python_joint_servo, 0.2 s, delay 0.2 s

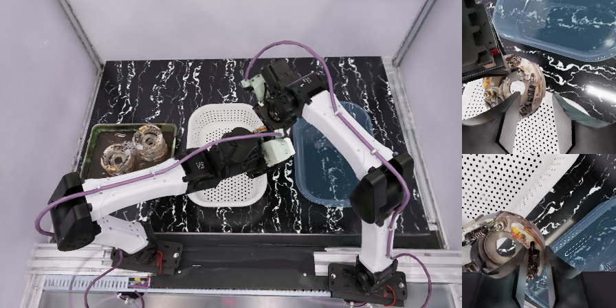R joints 39 113 113 -65 -5 -10, 336 -21 197, 27 32 -91, 77 -64 1, 21. L joints -57 76 57 -11 -7 20, 248 -10 220, 57 -66 -49, -82 -45 -36, 40. Camera -161 -2 973, 47 10 -88, 13 -99 -4
right.servo_j([0.681, 1.979, 1.968, -1.132, -0.079, -0.180])
right.gripper.move(0.021)
left.servo_j([-0.988, 1.324, 0.994, -0.189, -0.114, 0.353])
left.gripper.move(0.040)

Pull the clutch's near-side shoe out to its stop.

right.gripper.move(0.000)
left.servo_j([-0.986, 1.331, 1.021, -0.181, -0.110, 0.351])
left.gripper.move(0.041)
